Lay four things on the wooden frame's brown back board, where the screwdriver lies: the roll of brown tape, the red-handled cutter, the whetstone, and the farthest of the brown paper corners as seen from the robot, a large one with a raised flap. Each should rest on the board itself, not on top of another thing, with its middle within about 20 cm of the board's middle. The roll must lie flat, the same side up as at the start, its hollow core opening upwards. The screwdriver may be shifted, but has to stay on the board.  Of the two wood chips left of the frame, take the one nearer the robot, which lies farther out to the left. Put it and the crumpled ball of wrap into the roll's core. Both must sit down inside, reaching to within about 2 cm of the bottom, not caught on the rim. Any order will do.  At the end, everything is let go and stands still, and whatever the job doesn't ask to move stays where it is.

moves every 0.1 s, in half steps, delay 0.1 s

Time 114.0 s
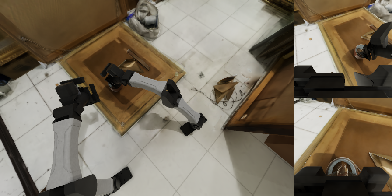C570 R444678341436570533546500589038 L421651304481573565596500528073

R500490500
R500490500
R500490500
R500490500
R500490500
R500490500
R500492500
R500494500
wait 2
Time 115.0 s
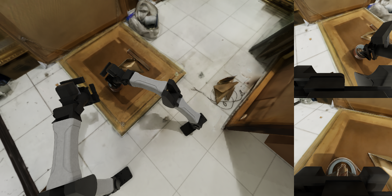C570 R444677341436569533546500589038 L421651304481573565596500528073

hold
R500486500
R498472501
R498452501
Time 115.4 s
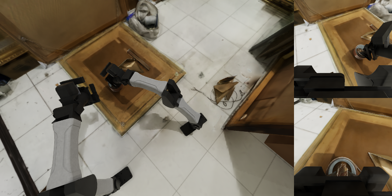C570 R444676341437570533546500589038 L421651304481573565596500528073

R499444503
R511448496
R522460490495500493500
R541472479494500489500
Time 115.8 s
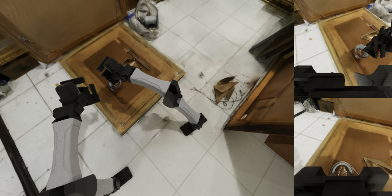C570 R443662341433566534546500589038 L421651304481573565596500528073

R556464471495500491500
R571456462497500492515
R579448459499500498515
R575452460501500502520
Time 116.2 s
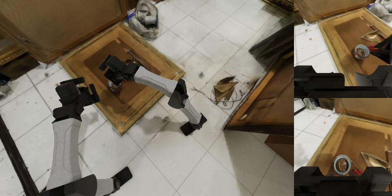C570 R452656336437570532546500589050 L421651304481573565596500528073

R569462467501502504510
R549476476501502504514
R536490483501500502505
R520502491501502502506
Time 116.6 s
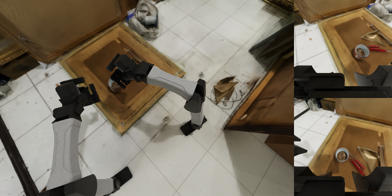C570 R466646329436569533546500589072 L421651304481573565596500528073

R512510493
R504514499
R497514503
R495512504
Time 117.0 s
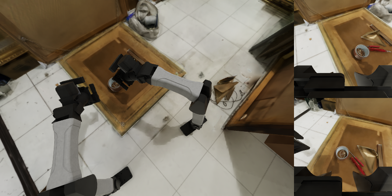C570 R468646328436570533546500589072 L421651304481573565596500528073

R493512505
R495512504
R495512504
R495512504
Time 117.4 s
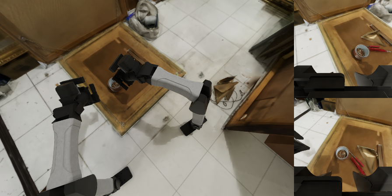C570 R468646328436569533546500589072 L421651304481573565596500528073

R497508503
R496506501
R498506501
R500506500
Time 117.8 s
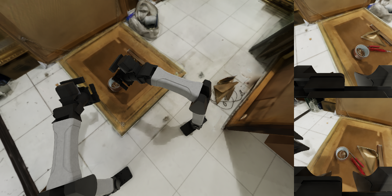C570 R468647328435569533546500589072 L421651304481573565596500528073

R500508500
R500508500
R500506500
R500506500
R500506500
R500506500
R500506500
R500506500
R500506500
R500506500
R500504500
R500504500
hold
hold
hold
R500504500
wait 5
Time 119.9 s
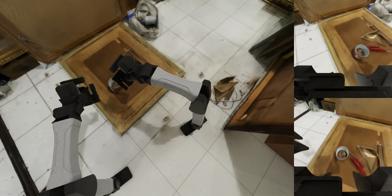C570 R468647328436569533546500589072 L421651304481573565596500528073

hold
hold
hold
hold
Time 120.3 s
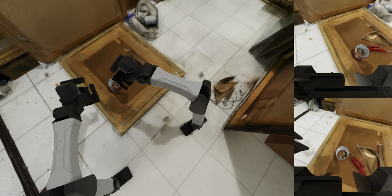C570 R468647328436569533546500589072 L421651304481573565596500528073

done
